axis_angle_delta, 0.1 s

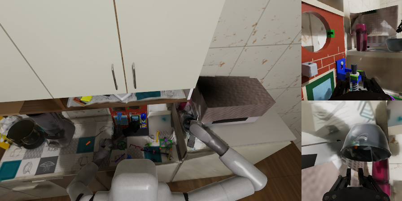R 472 -355 332, 60 -28 -75, 31 94 -10, 16. L 534 32 220, 53 -80 27, -84 -55 2, 25. Camera -78 -32 1231, 63 -2 -77, -1 -100 2

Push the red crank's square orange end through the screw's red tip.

right position: 0.0 0.1 -0.1; rotation: -0.62 0.66 0.43 0.2; gripper: 1.6
left position: 0.0 0.0 0.0; gripper: 2.5
